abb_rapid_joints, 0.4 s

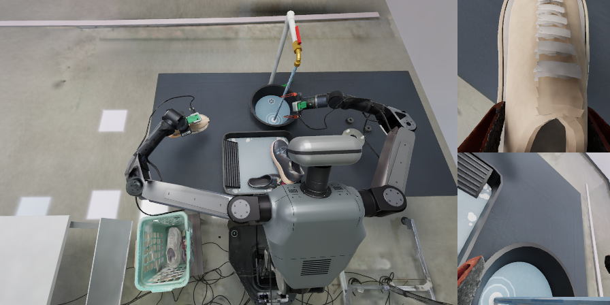R joints 36 140 -76 12 -29 -64, 510 -37 277, 21 85 -49, 79 14 59, 90. L joints -46 102 -65 13 75 30, 437 478 256, 38 2 -92, -86 -35 -37, 55. Camera -67 288 1166, 36 -2 -93, -6 -100 0
T_ROB_R: MoveAbsJ [35.7,140.2,-75.6,12.2,-28.6,-64.3], vmax, fine, tool0;
T_ROB_R: g_MoveTo 90.2;
T_ROB_L: MoveAbsJ [-46.2,102.3,-65.3,12.9,74.9,30.4], vmax, fine, tool0;
T_ROB_L: g_MoveTo 54.5;

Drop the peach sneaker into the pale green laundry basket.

T_ROB_R: g_MoveTo 91.4;
T_ROB_L: MoveAbsJ [-50.8,82.3,-69.9,0.0,85.1,44.5], vmax, fine, tool0;
T_ROB_L: g_MoveTo 13.5;
